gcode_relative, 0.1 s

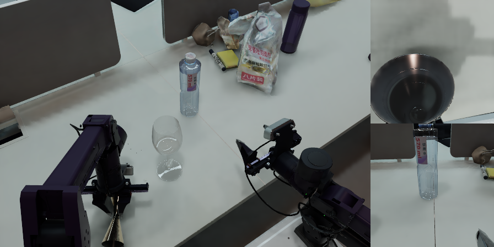R 246 -286 149, 100 2 -8, 1 -100 -4, 88. L 297 92 39, -32 16 -93, -52 -85 3, 20. Camera -74 127 768, 55 -35 -76, -54 -84 0

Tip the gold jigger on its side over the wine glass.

T2 G91 G1 X0.2 Y0.1 Z-3.1 A0.0 B0.4 C-0.2 S0.0
